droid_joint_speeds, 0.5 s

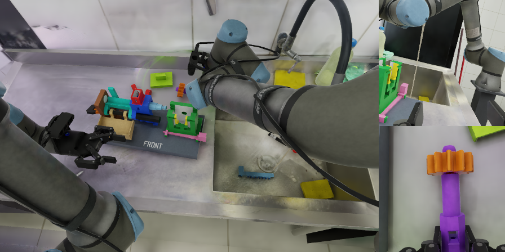R joints -55 -127 -93 -41 102 -47, 614 35 278, 3 27 -96, 99 -11 0, 29. L joints -38 -112 -124 -122 55 163, 324 260 390, -6 -100 0, -96 6 27, 75. Camera 73 10 1020, 47 8 -88, 9 -100 -4

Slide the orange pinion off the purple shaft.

[0.00, 0.03, 0.01, -0.04, 0.00, 0.00, 1.00, 0.00, 0.00, 0.00, 0.00, 0.00, 0.00, 0.14]
